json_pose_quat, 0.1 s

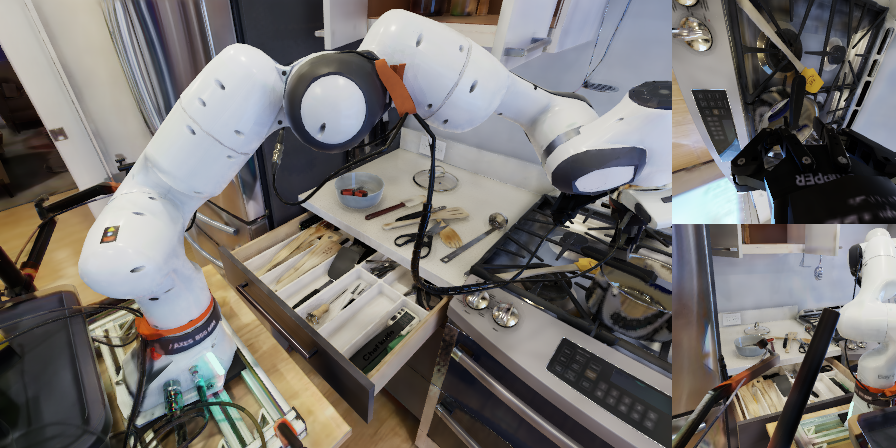R 710 -476 214, 42 -14 -89, 91 8 42, 45. Camera -36 -496 639, 52 63 -58, 76 -65 -2
{"arm": {"position": [0.710, -0.476, 0.214], "rotation": [0.207, 0.672, 0.704, 0.099], "gripper": 0.045}}

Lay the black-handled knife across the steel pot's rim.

{"arm": {"position": [0.704, -0.472, 0.219], "rotation": [0.202, 0.673, 0.705, 0.095]}}
